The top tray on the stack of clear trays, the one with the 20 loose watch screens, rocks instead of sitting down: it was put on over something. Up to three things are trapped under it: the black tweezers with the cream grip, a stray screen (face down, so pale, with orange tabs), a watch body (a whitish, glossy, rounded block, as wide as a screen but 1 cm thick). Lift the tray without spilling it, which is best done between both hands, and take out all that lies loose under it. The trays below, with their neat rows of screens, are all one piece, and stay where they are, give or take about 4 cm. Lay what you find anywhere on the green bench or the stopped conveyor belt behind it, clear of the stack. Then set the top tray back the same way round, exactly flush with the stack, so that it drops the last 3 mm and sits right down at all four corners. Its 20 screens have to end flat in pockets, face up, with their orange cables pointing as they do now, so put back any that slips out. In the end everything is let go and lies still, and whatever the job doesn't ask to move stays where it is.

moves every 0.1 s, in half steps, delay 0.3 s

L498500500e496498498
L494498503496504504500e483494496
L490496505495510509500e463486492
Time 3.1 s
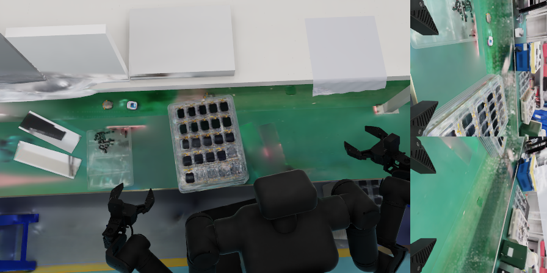C573 R654839353453558567583501556108e647813232 L439843305518557580598497480108e492821203

L489492507491514511500e446476487
L485492510489516515500e432466485
L484490516488520517500e420458488
L486492520484524520500e409448493
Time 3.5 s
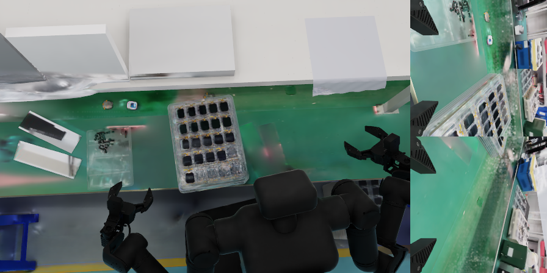C573 R654839353453558567583501556108e647813232 L437841306519560577597501475108e485817202

L491492527482528522500e400438502
L497494532482532522500e397430510
L504496536482534520500e396424523
L512502539480536520500e399418536
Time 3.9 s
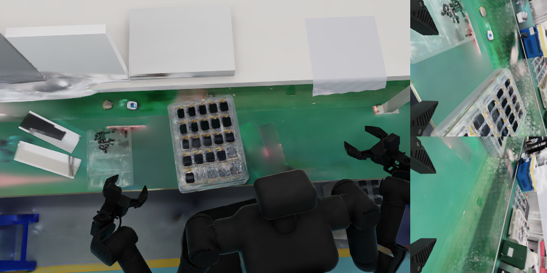C573 R654839353453558567583501556108e647813232 L434839311522571567590512458108e467807201

L522506542478536522500e403416552
L533512545478538520500e410414565
L543518544480540518500e420416579
L548526541480540516500e433422589
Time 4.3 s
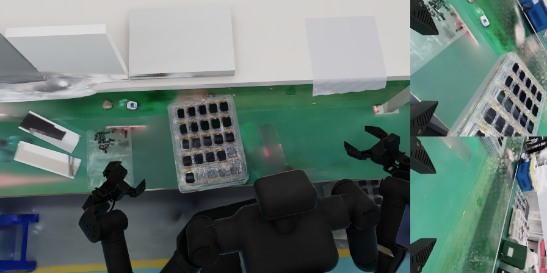C573 R654839353453558567583501556108e647813232 L436838320525583551574518435108e447791209

L558532538480540516500e444430600
L564534534479538514500e456436605
L567538527481536512500e469446606
L566540521483534510500e480456603
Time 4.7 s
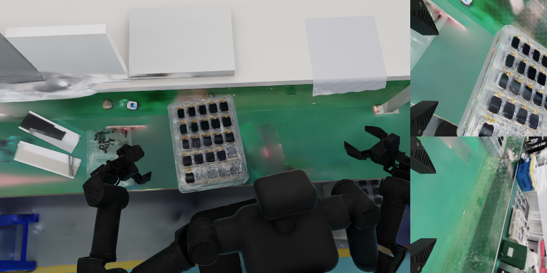C573 R654839353453558567583501556108e647813232 L446841330525592531549516414108e432775226

L568538515485532508500e490466596
L563536512487528507500e497474589
L555532506488524505500e502478576
L545526504490520505500e504486560
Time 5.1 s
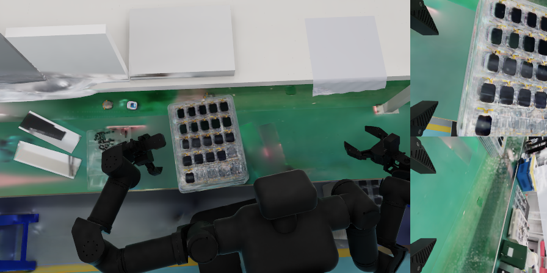C573 R654839353453558567583501556108e647813232 L461849335524596514525507404108e427765246

L532520501492514503500e504492544
L520512500496508500500e504496524
L506506499e501498508
L502504498
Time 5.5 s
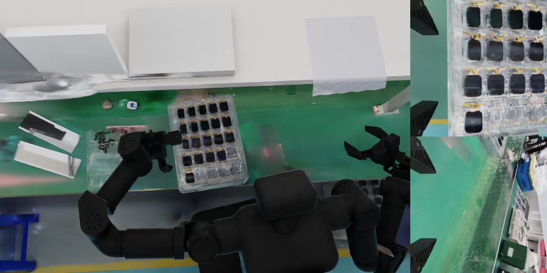C573 R654839353453558567583501556108e647813232 L470854336522597503511501401108e427762259

hold
hold
hold
R489498507502498502500e504500502
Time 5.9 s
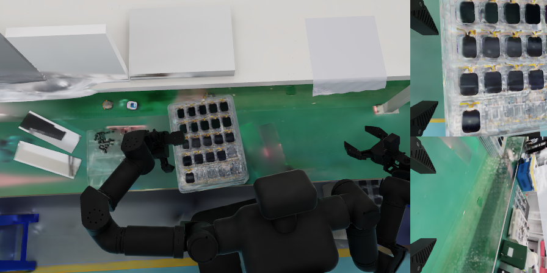C573 R654839353453558567583501556108e648813232 L471855336522597503510500400108e428762261

R458492526507492505500e513500509
R412484547511484511500e526498519
R371476559516476518500e537498528
R339470559517472526500e544496536
R320468548514474535500e548492541
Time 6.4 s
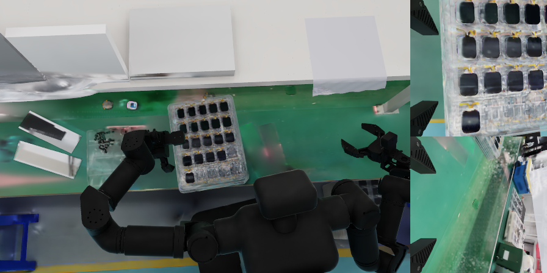C573 R645837359448553567580502560108e651813234 L471855336522597503510500400108e428762262

R312470527506478540500e551488545
R318478506496482543500e551486545
R334492489486486542500e549484547
R359510474476490539500e545482548
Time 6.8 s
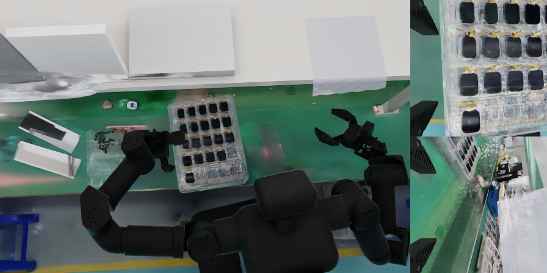C573 R610829370427530562567512573108e659811242 L471855336522597503510500400108e428762262

R384526466469496533500e541480544
R410542463464500526500e534480539
R434550460466500518500e528482533
R457546468471500509500e521486524
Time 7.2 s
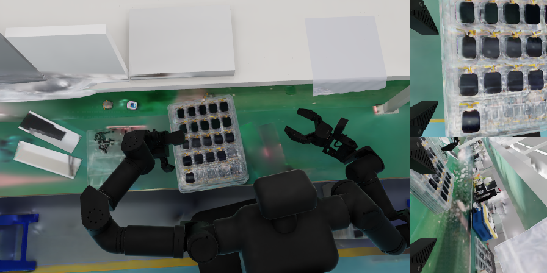C573 R581828367418515555556541572108e668808250 L471855336522597503510501400108e428762262

R476530478482500504500e512492515
R489510491494500501500e505496508
R498504498
hold
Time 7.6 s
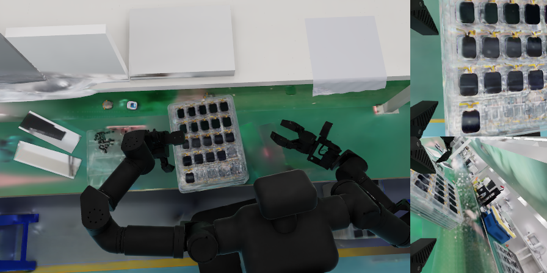C573 R571836361417519553552559561108e673805255 L471855336522597503510501400108e428762262

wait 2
R494498503498500502500e498504504
R483494512496504504500e495512513
R468490523495506507500e489522527
R451484531493508509500e484530542
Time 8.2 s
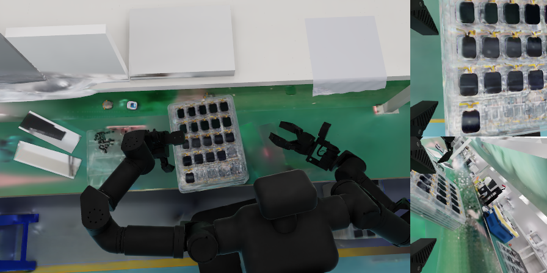C573 R571837361417519553552560560108e673806257 L471855336522597503510501400108e428762262

R437480537489508509500e478536557
R425480534485506508500e473538569
R414480529484504504500e470536581
R407482517482502502500e467530590
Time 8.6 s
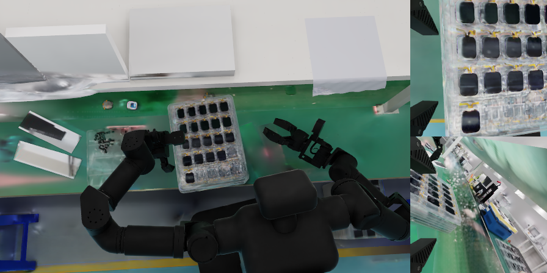C573 R562835367420519557553567552108e670810265 L471855336522597503510500400108e428762262

R406486506481500496500e466522596
R409494495481496490500e464512600
R416500484482492486500e464502600
R432508479486492479500e468494598
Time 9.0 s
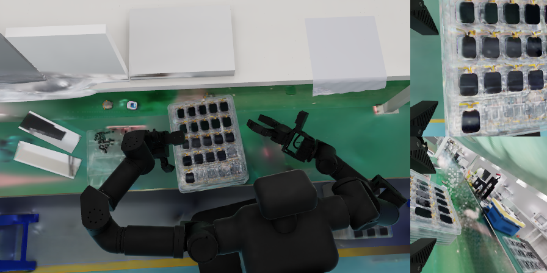C573 R545833371422528556555574539108e664816281 L471855336522597503510500400108e428762262

R447514475487492475500e469486590
R463516476489492473500e472480581
R480516480493494473500e477478571
R490516485496494476500e482478556
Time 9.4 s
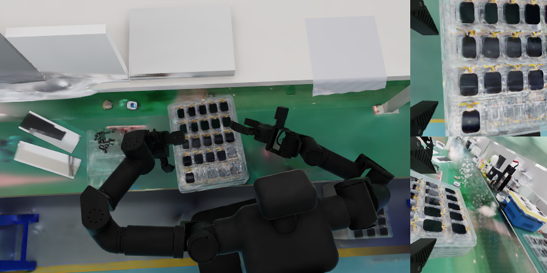C573 R531837366426547548564570531108e657816300 L471855336522597503510501400108e428762262

R497512488498496482500e488482539
R500508496501498488500e492488525
Re497494510
hold
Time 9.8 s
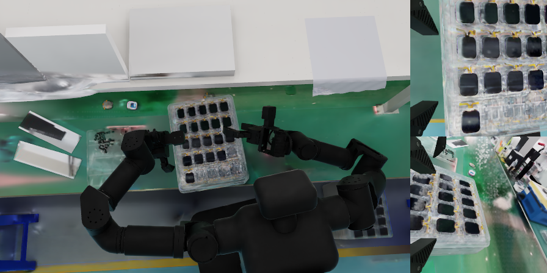C573 R529840362433560543574560530108e653813311 L471855336522597503510501400108e428762262

hold
hold
hold
hold
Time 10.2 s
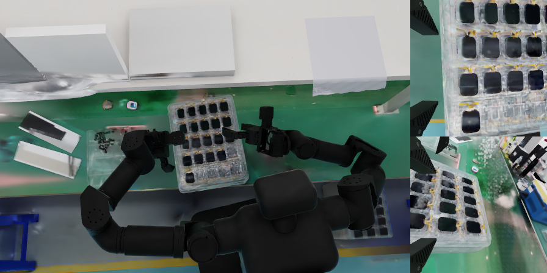C573 R529841362435563543576557531108e653811313 L471855336522597503510501400108e428762262

R500512500 L500512500
R500524500 L500524498
R502530498 L501530494
R502532498498502498500 L502530496
R500532500 L502530496
R498524498 L502524496
R494512497 L502514496
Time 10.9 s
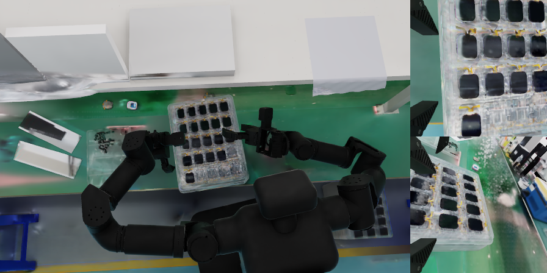C573 R529846362435563543576557531108e653812312 L471859336522597503510501400108e428762263

R490504497 L504506498
R488500497 L502502498
R490500497 L502502498
R488498497 L506502497
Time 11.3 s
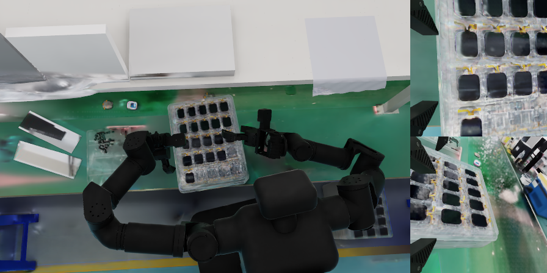C573 R528849362436564543576557530108e652813311 L472862336522597503510501400108e428763264

R486498499 L510500499
R483498496 L516498500
R483498492 L520498502
R480496486 L524498500
